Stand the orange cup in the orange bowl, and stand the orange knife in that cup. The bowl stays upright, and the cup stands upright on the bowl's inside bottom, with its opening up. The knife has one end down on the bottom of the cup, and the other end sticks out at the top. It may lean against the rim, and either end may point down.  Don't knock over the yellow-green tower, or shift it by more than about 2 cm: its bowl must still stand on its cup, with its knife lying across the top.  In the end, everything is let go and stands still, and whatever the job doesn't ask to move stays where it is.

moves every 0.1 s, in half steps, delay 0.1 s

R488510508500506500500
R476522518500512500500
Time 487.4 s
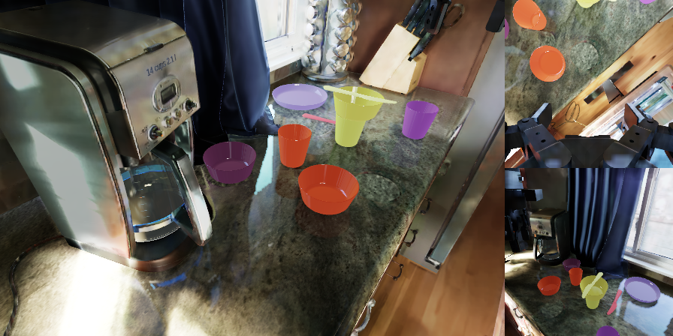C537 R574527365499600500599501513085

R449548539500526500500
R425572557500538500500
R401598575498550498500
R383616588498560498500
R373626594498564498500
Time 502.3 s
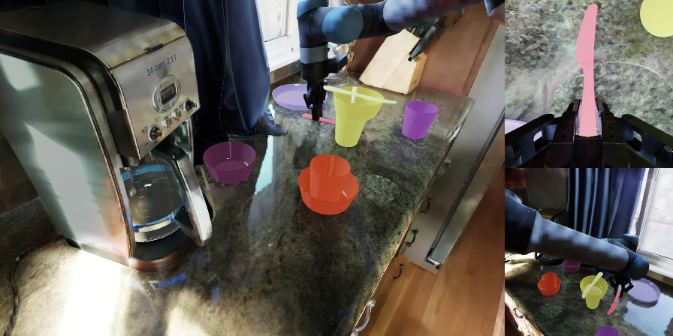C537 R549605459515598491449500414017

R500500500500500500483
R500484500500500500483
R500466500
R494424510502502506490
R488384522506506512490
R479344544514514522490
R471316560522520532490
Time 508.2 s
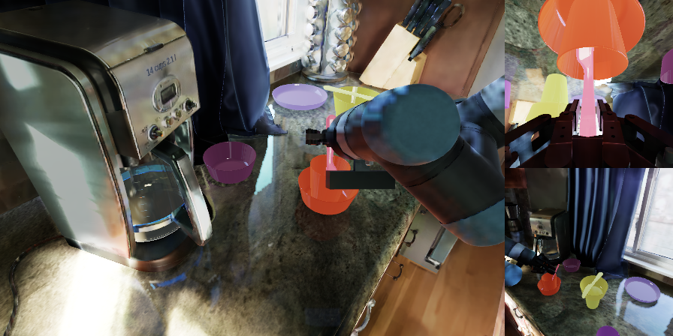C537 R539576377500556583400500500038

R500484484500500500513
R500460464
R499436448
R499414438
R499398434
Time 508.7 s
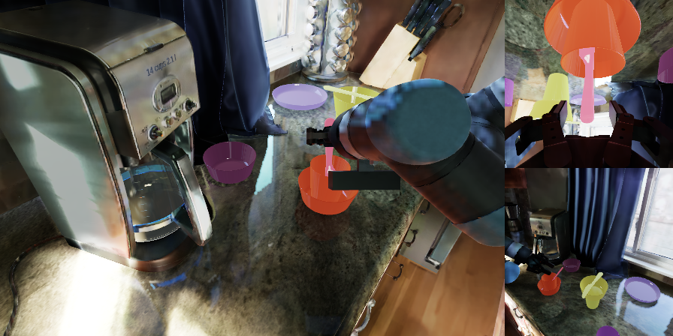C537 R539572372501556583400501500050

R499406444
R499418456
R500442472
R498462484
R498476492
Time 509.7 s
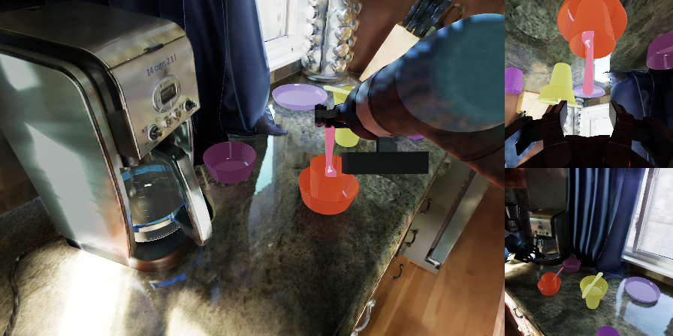C537 R539559365500556583400500500050

R498496500
hold
hold
hold
hold
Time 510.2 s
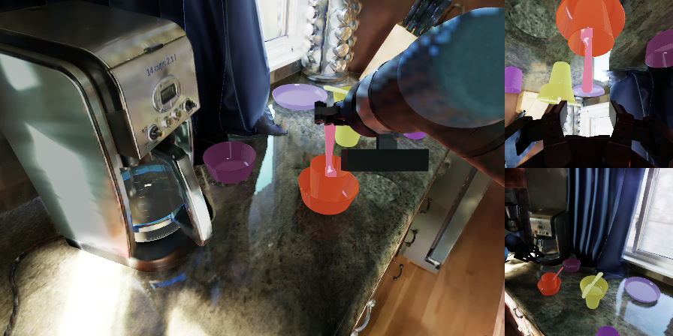C537 R539558365500556583400500500050

hold
hold
hold
hold
hold
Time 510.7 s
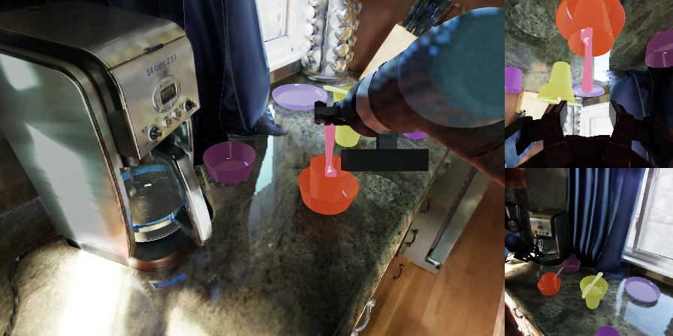C537 R539558365500556583400500500050

hold
hold
hold
hold
hold
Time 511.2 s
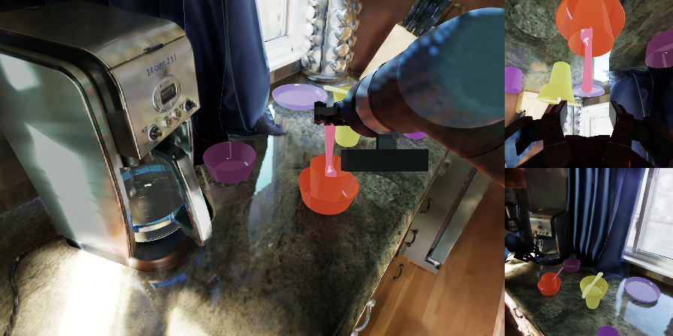C537 R539558365500556583400500500050

done
